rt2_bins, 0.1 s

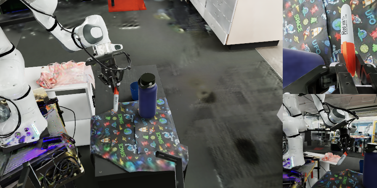R 399 -110 166, -1 -55 -83, -75 55 -36, 20. Camera 32 -977 952, 38 65 -66, 86 -51 -1

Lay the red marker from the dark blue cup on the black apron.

0 123 122 122 125 136 135 254
